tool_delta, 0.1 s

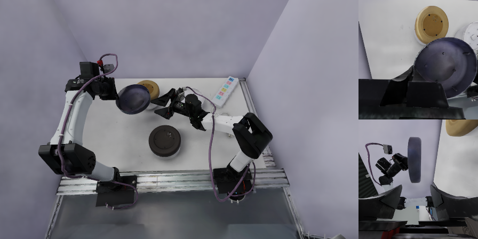R -106 611 438, -91 4 41, 5 100 1, 85. L -310 608 492, 13 76 64, 99 -11 -6, 3. Camera 857, 1 86 51, 100 -2 0

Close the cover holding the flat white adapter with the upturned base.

R498495511497500499501 L500500500500500500497
